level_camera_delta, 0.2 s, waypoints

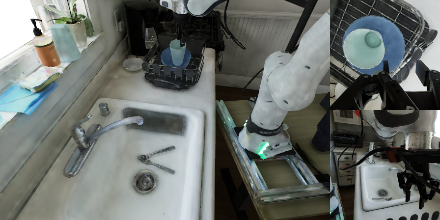R 77 393 893, 5 95 31, 25 29 -93, 45. Camera 660, 0 69 73, 100 0 0

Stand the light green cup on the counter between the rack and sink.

R499494518503498500499
